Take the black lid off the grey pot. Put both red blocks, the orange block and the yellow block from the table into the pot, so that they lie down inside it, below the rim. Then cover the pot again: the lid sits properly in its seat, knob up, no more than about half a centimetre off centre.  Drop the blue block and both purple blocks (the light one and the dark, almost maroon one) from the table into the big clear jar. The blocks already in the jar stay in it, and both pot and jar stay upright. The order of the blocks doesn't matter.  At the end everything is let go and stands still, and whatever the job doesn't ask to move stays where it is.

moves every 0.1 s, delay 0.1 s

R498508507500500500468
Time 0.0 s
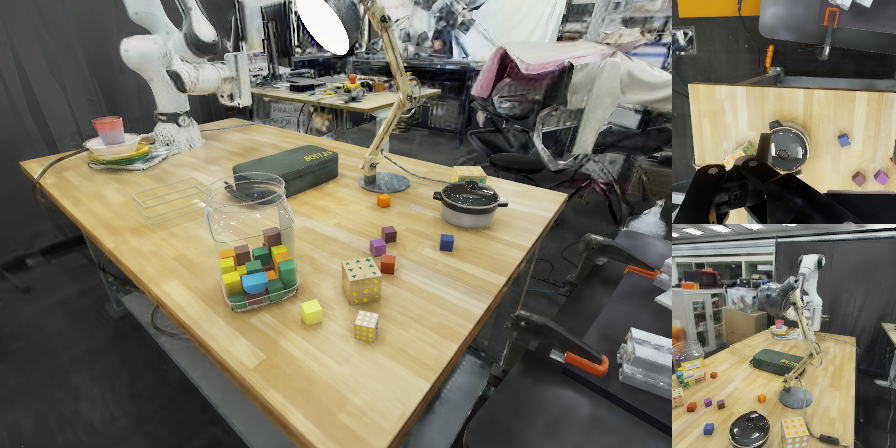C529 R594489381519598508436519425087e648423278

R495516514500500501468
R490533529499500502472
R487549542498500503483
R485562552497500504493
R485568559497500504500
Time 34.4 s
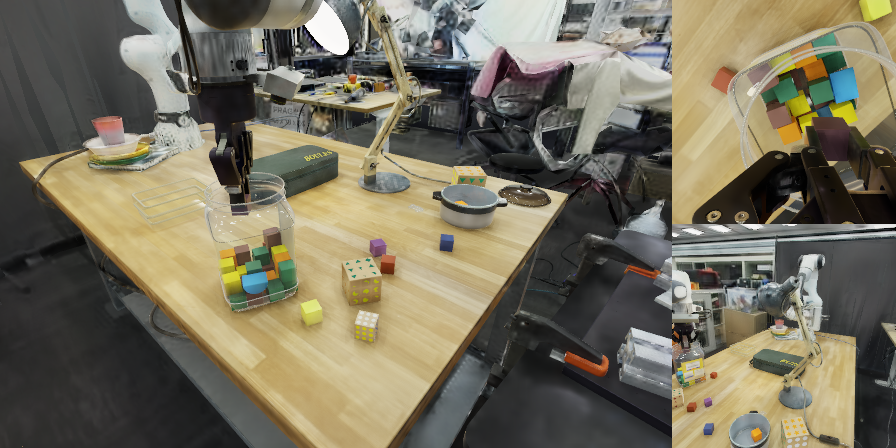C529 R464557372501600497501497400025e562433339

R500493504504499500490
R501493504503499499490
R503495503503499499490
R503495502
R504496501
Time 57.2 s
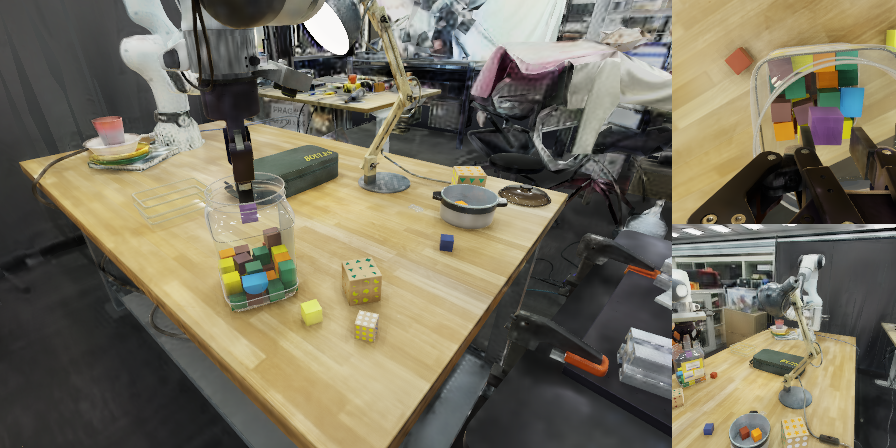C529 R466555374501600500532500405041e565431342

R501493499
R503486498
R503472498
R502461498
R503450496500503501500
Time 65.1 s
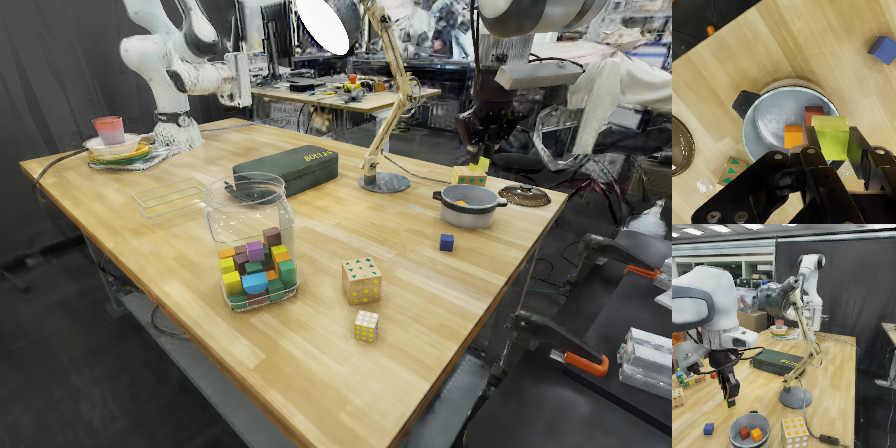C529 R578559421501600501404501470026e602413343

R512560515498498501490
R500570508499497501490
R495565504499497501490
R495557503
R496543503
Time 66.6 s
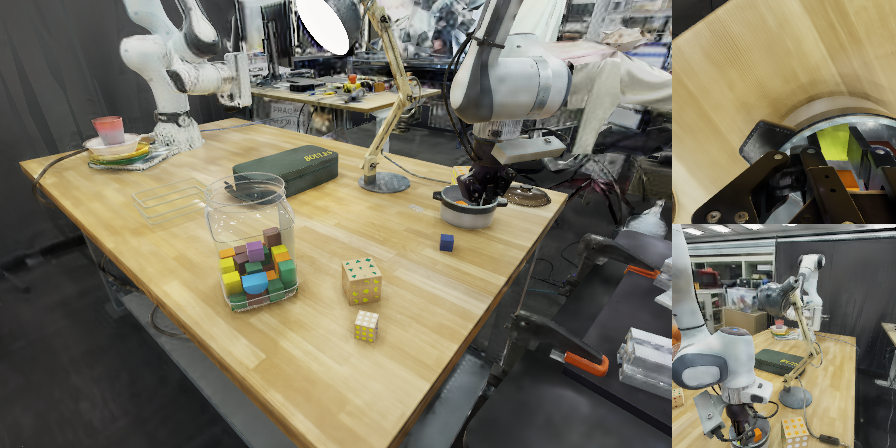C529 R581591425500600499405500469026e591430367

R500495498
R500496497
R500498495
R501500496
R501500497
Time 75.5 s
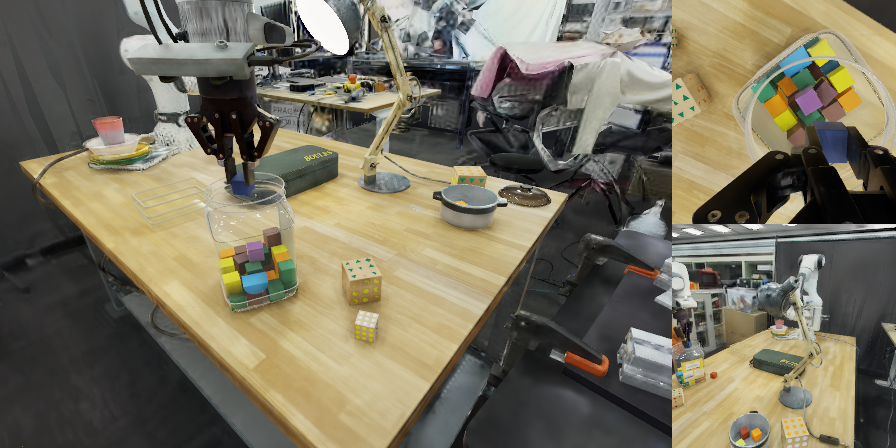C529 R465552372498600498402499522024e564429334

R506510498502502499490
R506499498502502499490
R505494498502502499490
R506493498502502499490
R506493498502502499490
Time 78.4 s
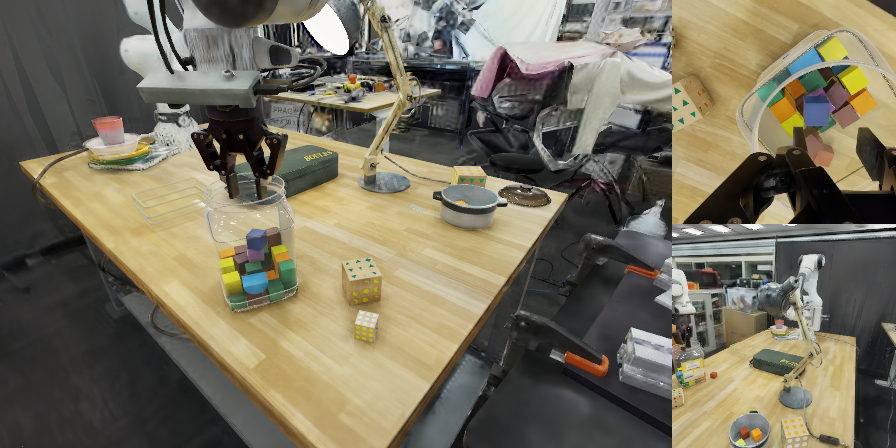C529 R467555372499600500403499524042e564429333

R504469499
R505455500
R507441511
R509434523
R520447545500500499510
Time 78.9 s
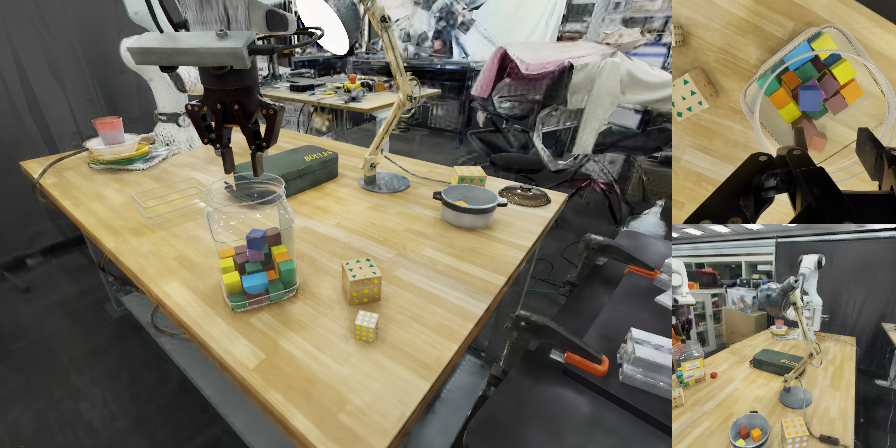C529 R466540374499600501403499524041e568426333

R530463563499499499510
R534493569497499500507
R532515568496500500500
R518547550488504503500
R502571534481507506500
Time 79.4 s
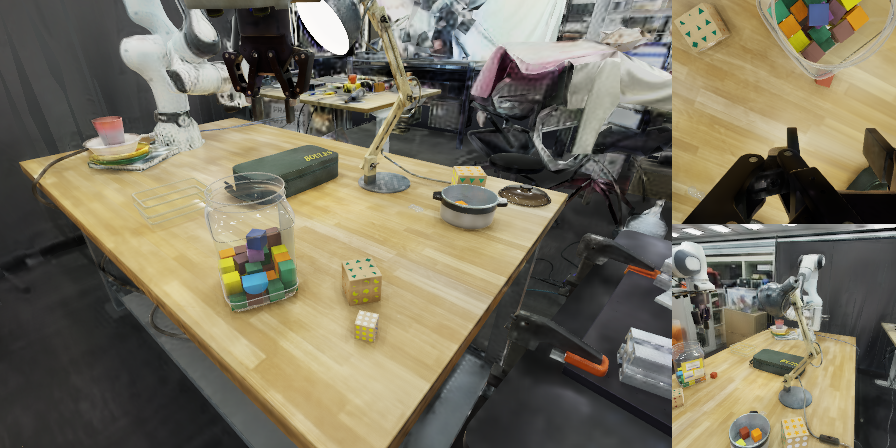C529 R478534398499600499404500527051e571426340

R484589520476510510500
R473599514474512512500
R467600509477511512500
R465597507481509511500
R467578502488506508500
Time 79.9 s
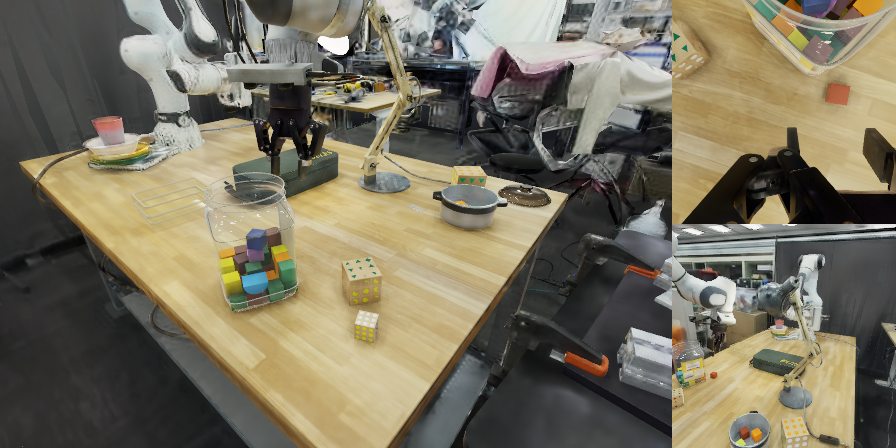C529 R476567403489595472408502540051e563441354

R470560498493503507500
R475534497496502506500
R480514498497501505500
R486502501498501505500
R490498502498501504500
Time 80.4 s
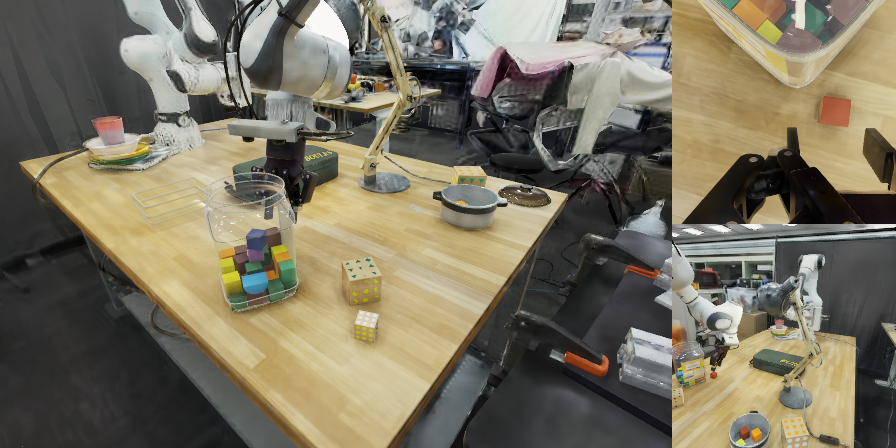C529 R471582402487594468409501542051e558455360

R492499500498501504500
R494501499497501503500
R496502499498501503500
R498502500
R499502501
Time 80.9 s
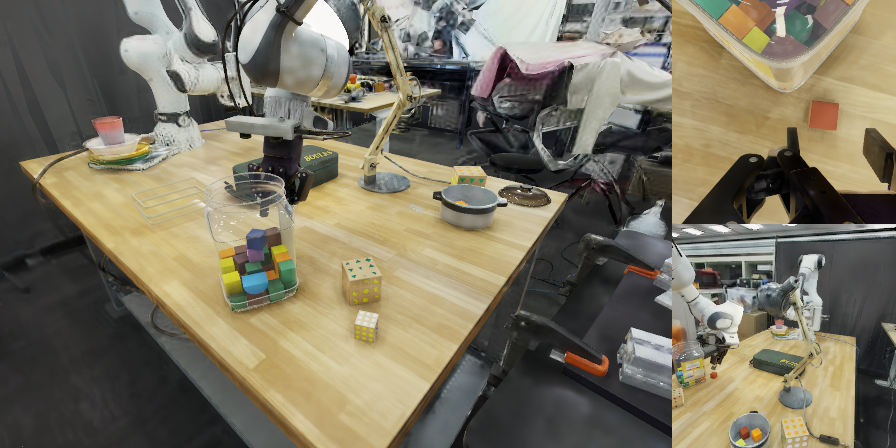C529 R469581402484593467410500543051e558455361

R499501501
hold
hold
hold
hold
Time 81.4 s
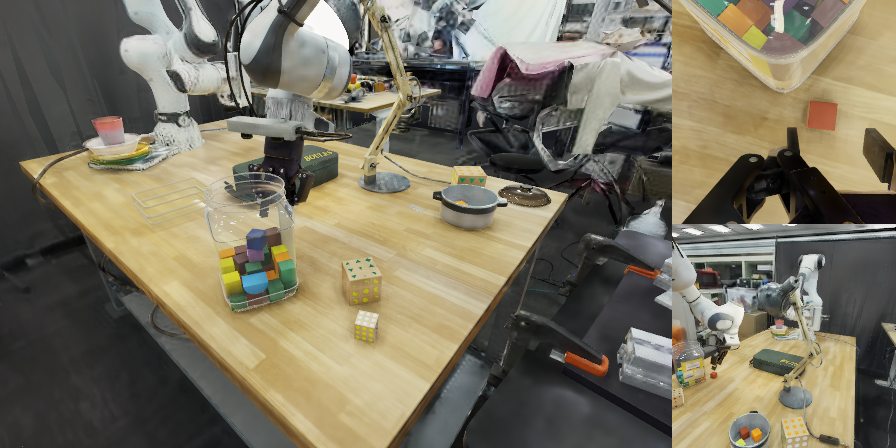C529 R469581403483593466410499543051e558456362

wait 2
R498508498
R495515496
R493522494
R491527492
R492527492
R492524493
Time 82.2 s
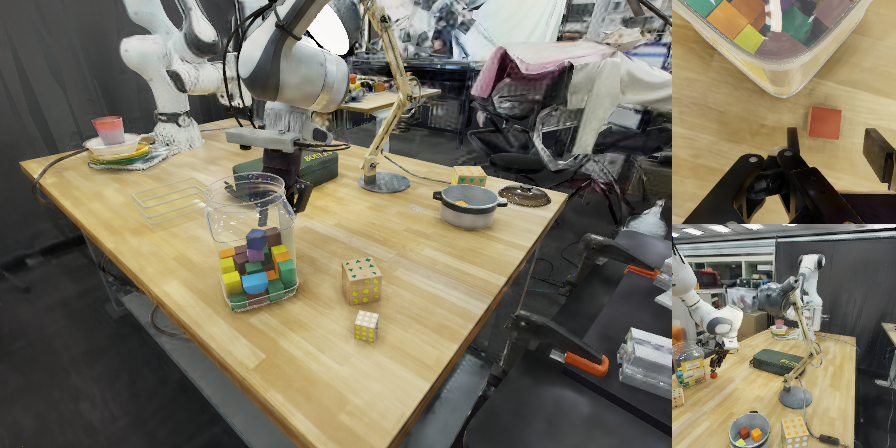C529 R468588400483593466410499543051e557459362

R493519494
R494515496
R495509498
R496504499
R497501500500501500460
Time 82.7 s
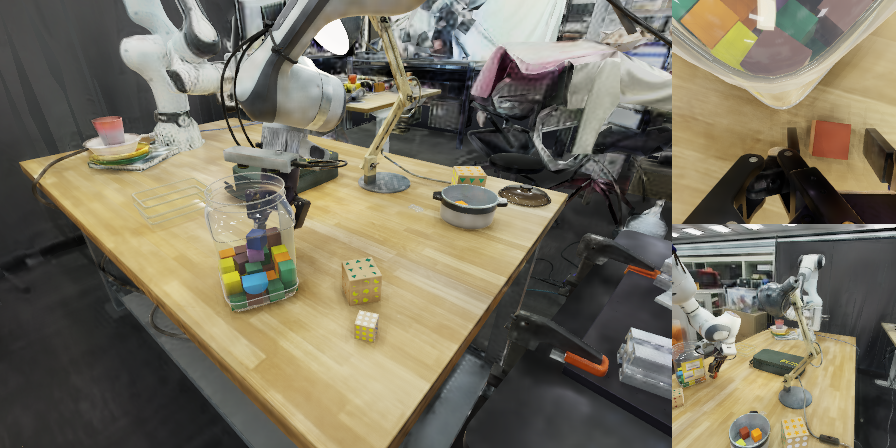C529 R467594399483593466410499543051e555463362

R497499500500501500460
R498500500500501500460
R498500500500500500463
R499500500500500499473
R499501499500500499474
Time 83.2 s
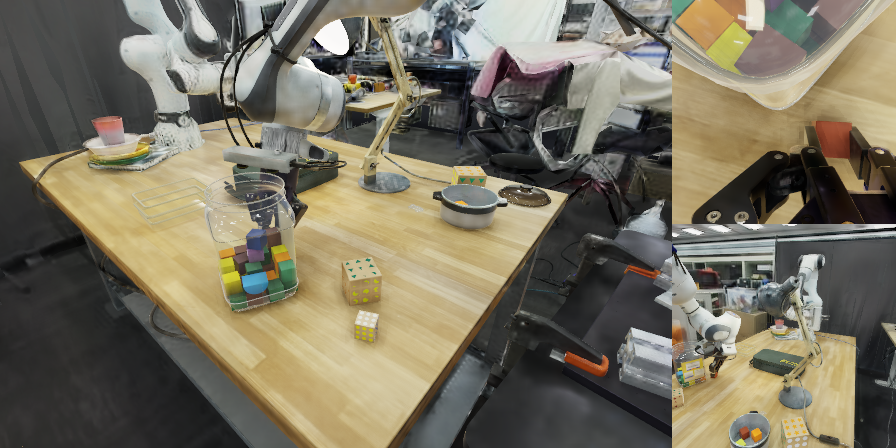C529 R466594399482593466410499543025e555464362

R504491502500500499474
R508481504500500499474
R524468501
R539457496
R561446486
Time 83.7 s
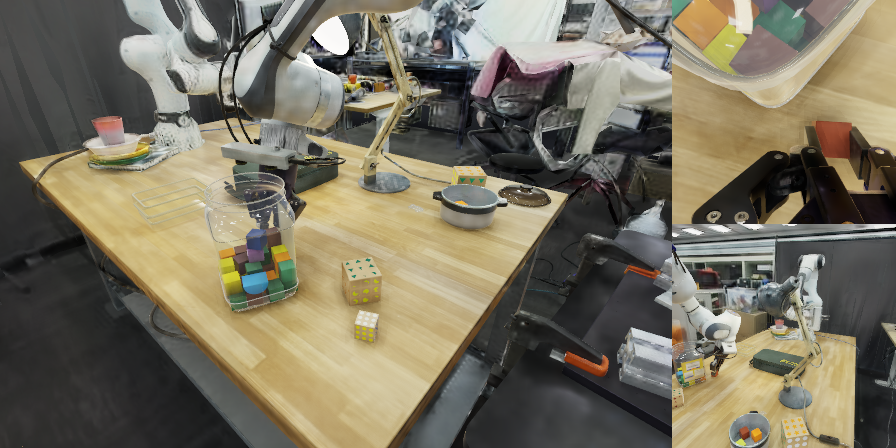C529 R467590400482593467410498544025e557459361

R578439477
R592437473
R601437471
R607439476500490499490
R609442481501480500490
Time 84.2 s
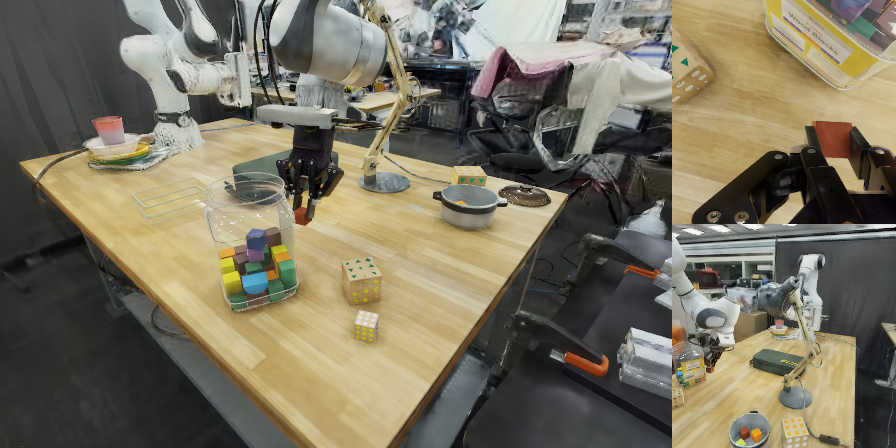C529 R490572396483592466409499542025e570437357

R610446491501468500490
R610449498500459499490
R606453506500452498490
R601456512500449498490
R594461516500446499490
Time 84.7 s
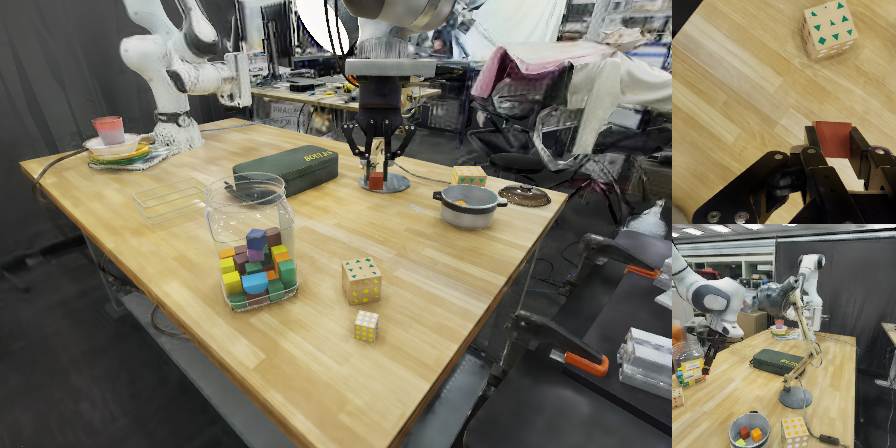C529 R525556399500593463400498495025e586422351

R589464517500445499490
R586468520500445499490
R584471522500445499490
R582476527500445498490
R581479531500445498490
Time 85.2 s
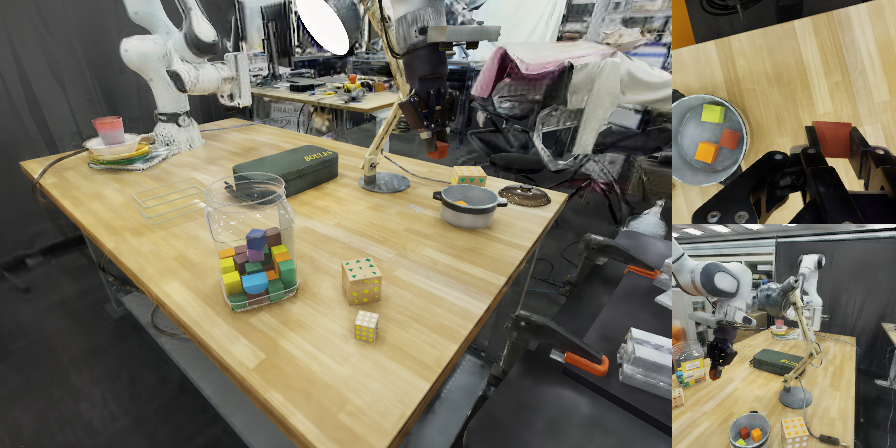C529 R553547411524593473426499432025e594417348

R578490539500445498490
R573499546500444499490
R564523549500445500490
R555542548500445500490
R541565537500449499490
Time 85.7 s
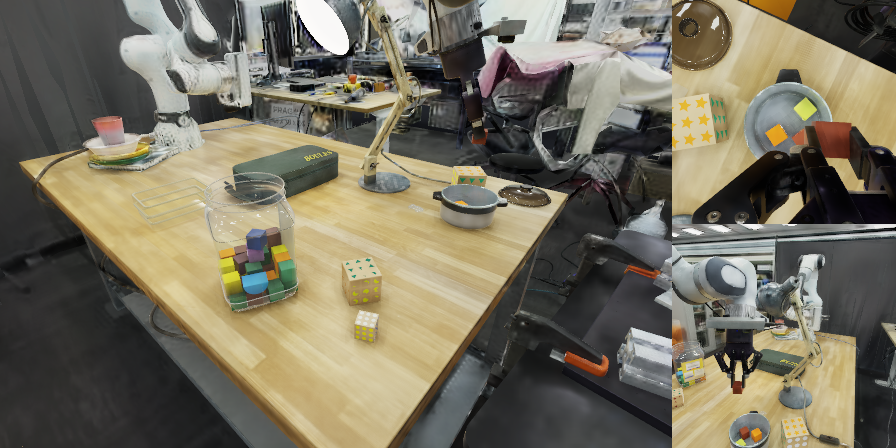C529 R577549429536593495486500401025e598417350

R529582528500453499490
R516584516499465499490
R509580509499475499490
R505565506499485499490
R503551507500491500490
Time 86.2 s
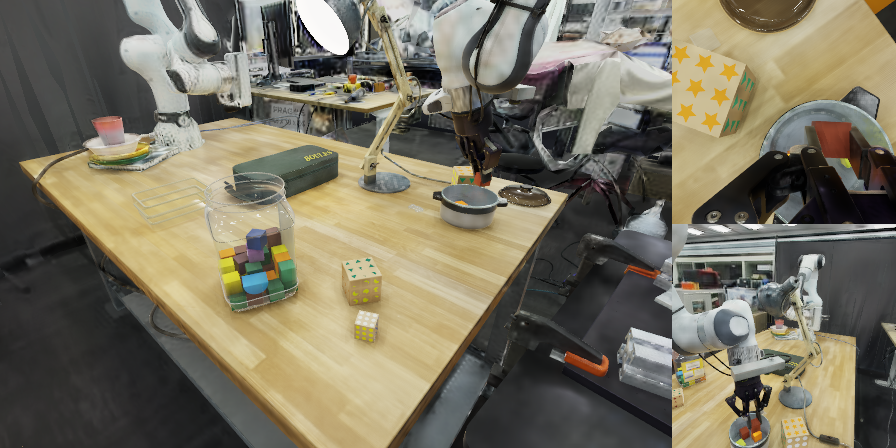C529 R584579434536593509527499404025e593426362

R503537508501495500490
R503528508502497499490
R503516507503498499490
R502507507503498499490
R502500506503499499490
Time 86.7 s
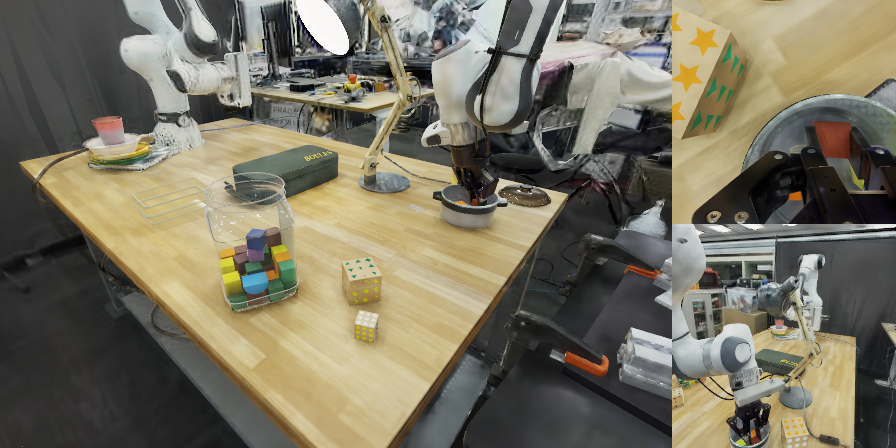C529 R584591435535593509531498405025e589434370

R502497506
R503496505
R503496505
R503497503
R502497502
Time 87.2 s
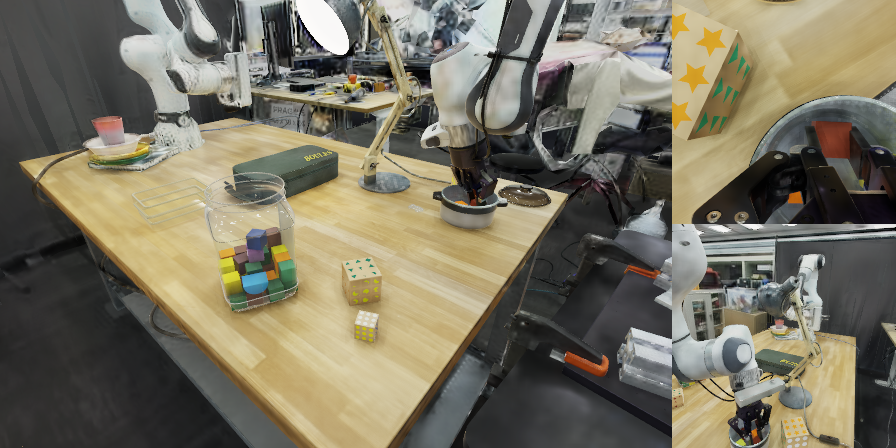C529 R584590436536593511531499405025e588434370

R501498500
R500498499
R499498499
R500498498
R500498499
R500498499
R500498499
R500498499
R501499498
R501499498
R501500498
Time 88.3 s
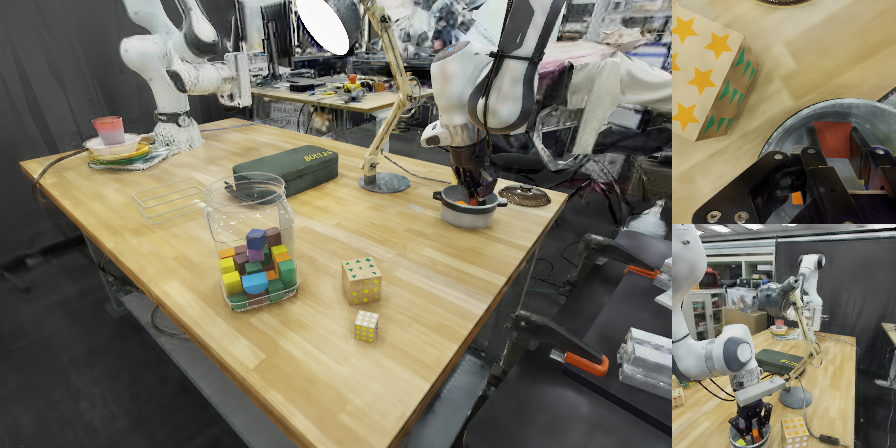C529 R584590437536593512531500405025e588434370

R501500498
R501500498499500500514
R501500498499500500508
R501500499500500500508
hold
R501493498
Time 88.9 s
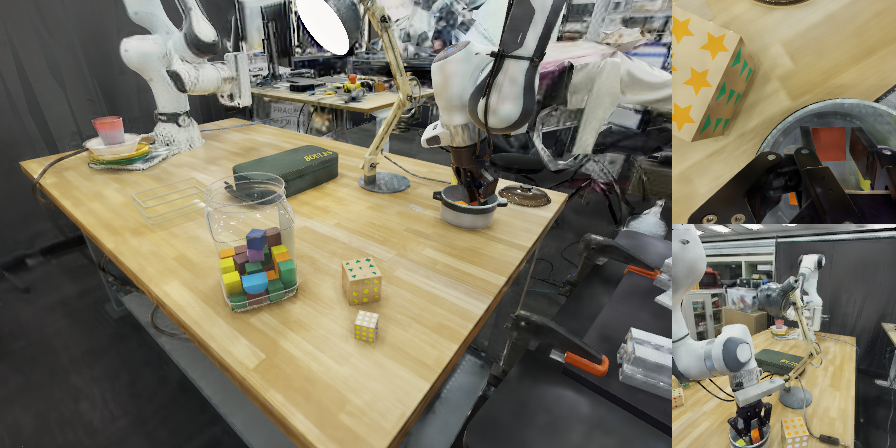C529 R585590436536593512531500405033e589433369

R501485496
R501471497
R502459497
R503446499499499500500
R502437499
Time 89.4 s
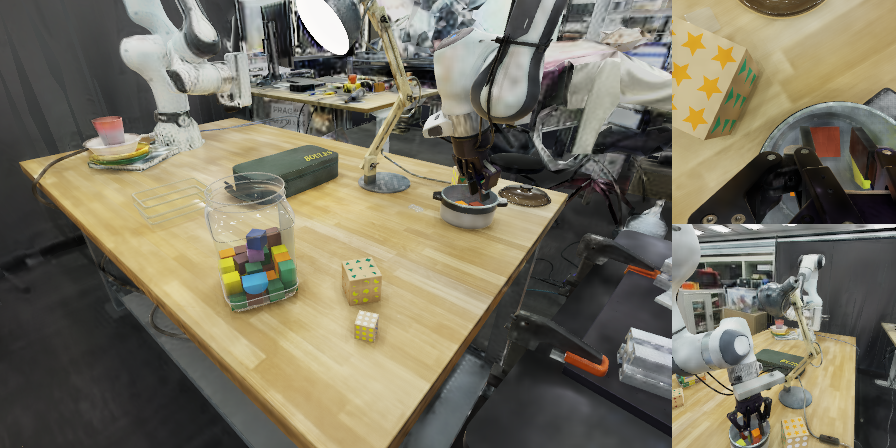C529 R585581437536592513531502405033e592428365

R516444506496499505523
R531455512495500508523
R553474523493500514518
R569489531491499518509
R574503537492499522500
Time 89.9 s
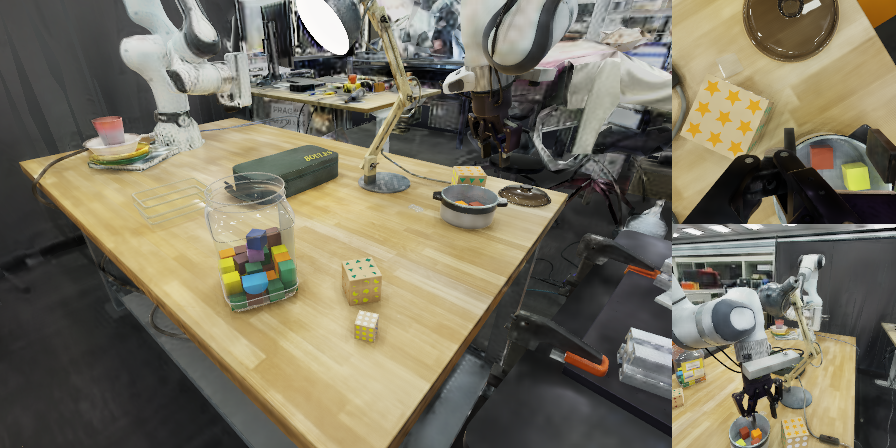C529 R597564443526596508530500405056e604420359

R574511543493498524500
R561520543495498520500
R548528543496497517500
R523538533497497512500
R503544524497497509500
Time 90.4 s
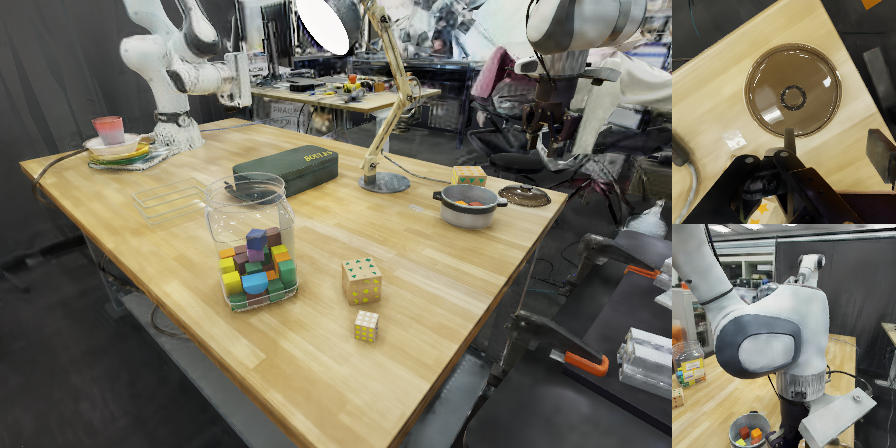C529 R626567454505600502530501405056e619423365

R491536516498498506500
R486525514499498504500
R488514513500499503500
R492508512500499503500
R494506511
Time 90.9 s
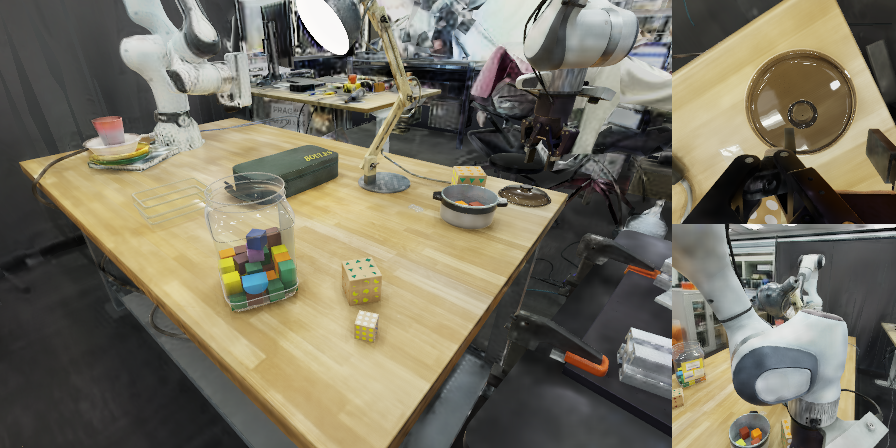C529 R625574456502600500531499405056e622428372

R494507510
R495508507
R497507505
R499505502
R500502501
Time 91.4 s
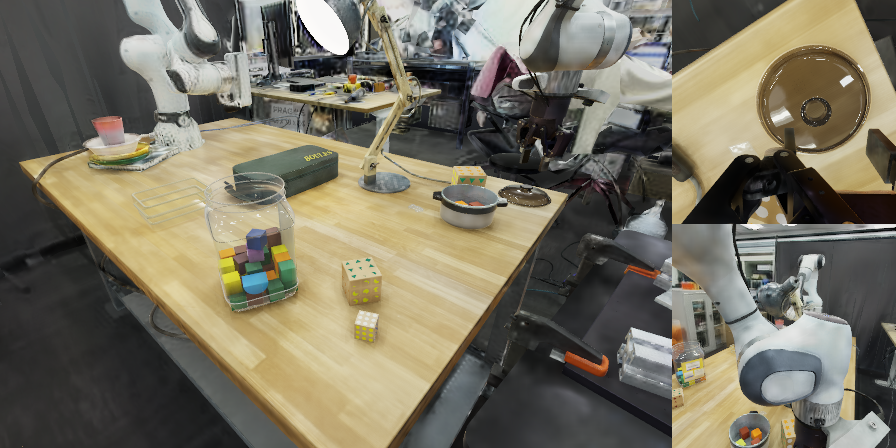C529 R623576458500600500532500405056e622430373

hold
R500498498
R500497498
R500498497
R500497497
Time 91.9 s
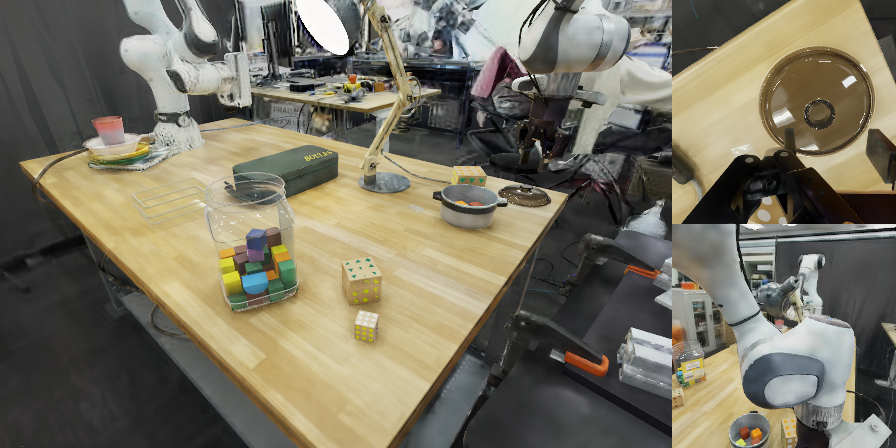C529 R623577459500600500532500405056e622431374

R500497498
R500497498
R500497498
R500497498
R500498498
R500498498
R500499498
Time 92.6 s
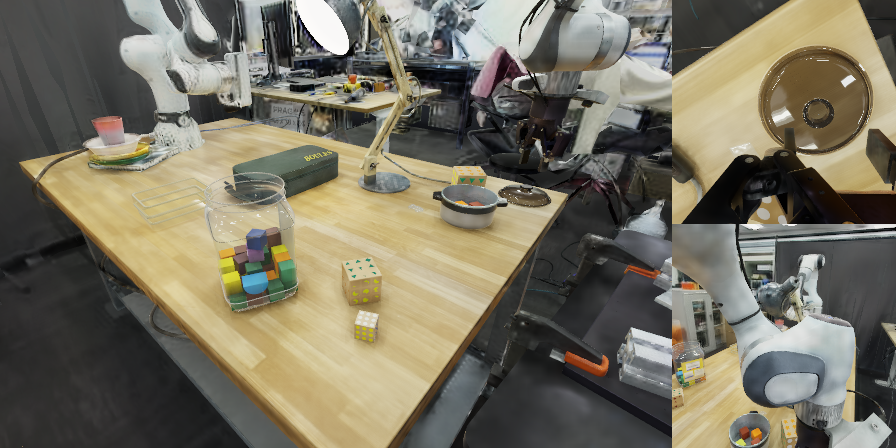C529 R623576458500600500532500405056e622430374

R500500498
R500501498
R500501498
R500509500
R501517502
R501527503
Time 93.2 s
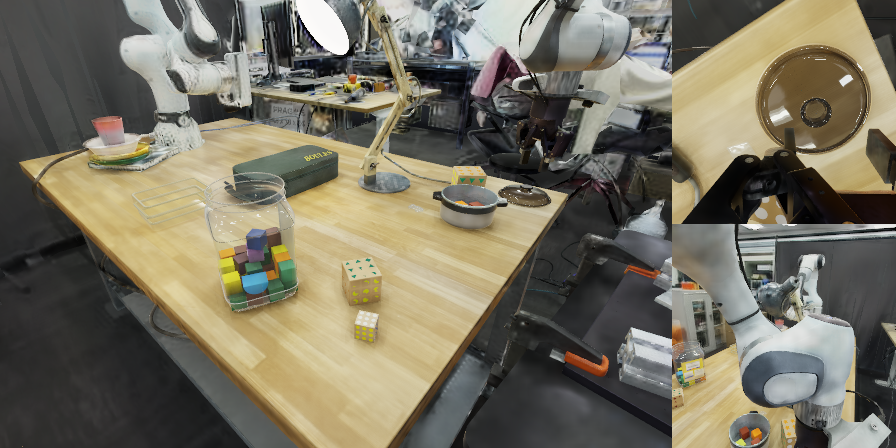C529 R623577457500600499532499405056e622431374

R501535505
R501538508
R502538510
R502533512
R503529514
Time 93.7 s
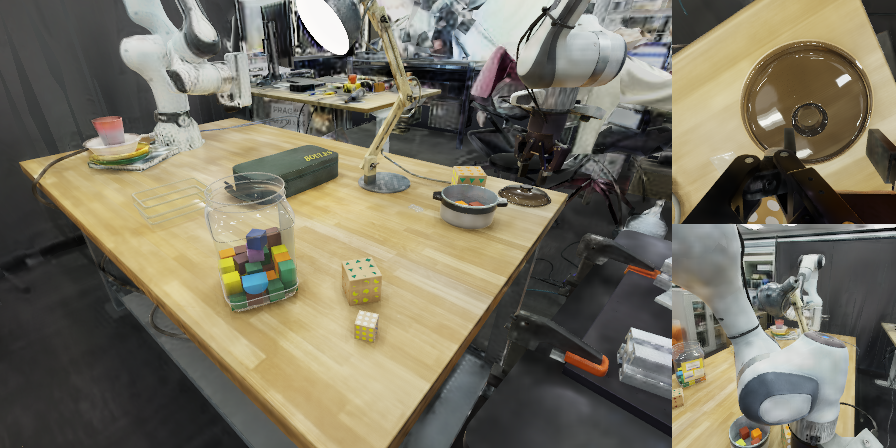C529 R623586455499600497532498405056e623435378

R503525514503500499500
R503523514503500499500
R504518513503500499500
R504514513
R504511512
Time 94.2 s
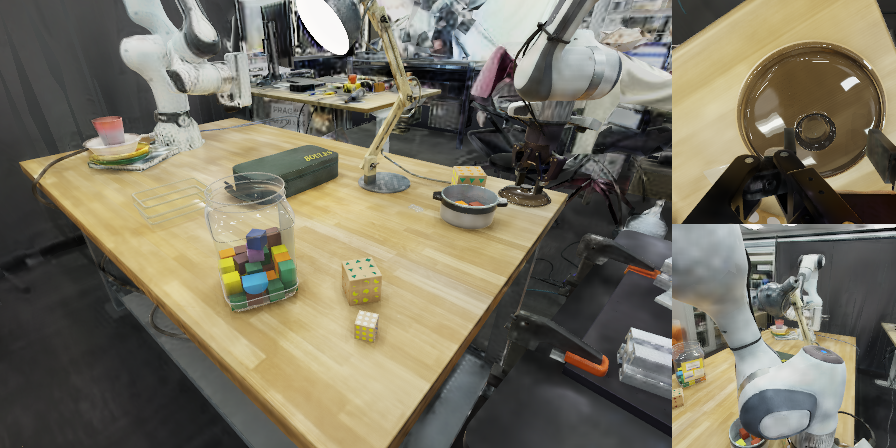C529 R623591456499600498531498405056e623438380

R504509512
R504509512502500499460
R504509511502500499460
R504509510502500499460
R504508506501500499460
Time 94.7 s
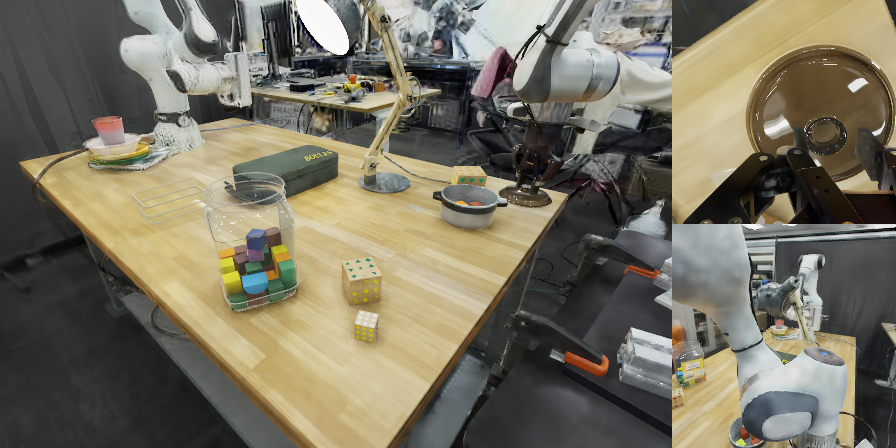C529 R623592458499600499531500405031e623439381

R503505503501499499469
R502505502500499499469
R502496499500500499469
R501486496
R500465494
